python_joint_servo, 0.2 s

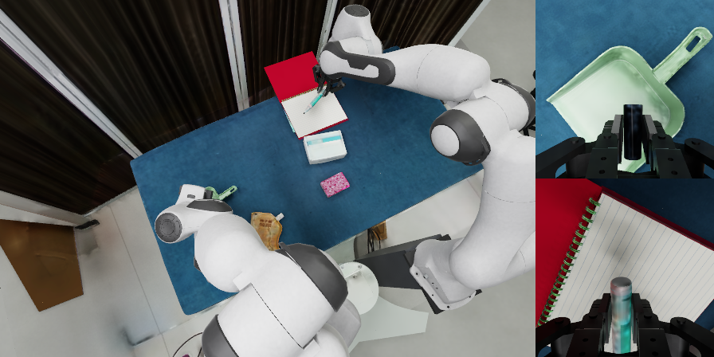R joints -2 43 8 -86 7 124 18, 691 -163 81, -9 19 -98, -89 -45 0, 15. L joints 21 8 -5 -148 -53 162 56, 451 383 79, 28 -19 -94, -56 -83 0, 15. Camera 169 281 1135, 27 -11 -96, -40 -92 0
right.servo_j([-0.038, 0.758, 0.142, -1.493, 0.117, 2.164, 0.318])
right.gripper.move(0.015)
left.servo_j([0.372, 0.146, -0.081, -2.576, -0.923, 2.820, 0.974])
left.gripper.move(0.015)

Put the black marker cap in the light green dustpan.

right.servo_j([-0.038, 0.742, 0.139, -1.520, 0.120, 2.167, 0.302])
right.gripper.move(0.000)
left.servo_j([0.374, 0.153, -0.085, -2.569, -0.923, 2.821, 0.971])
left.gripper.move(0.000)
